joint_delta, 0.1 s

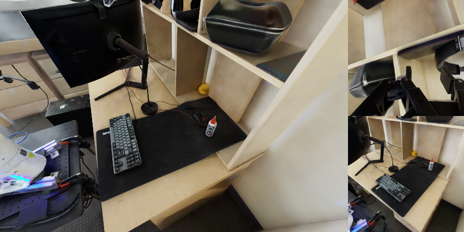R joints 5 9 10 -88 -49 134 74, 758 96 575, 74 -34 -58, 52 83 18, 49. Camera 483 -543 672, 32 60 -74, 88 -47 0

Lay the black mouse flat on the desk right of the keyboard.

R502509501510500496500499
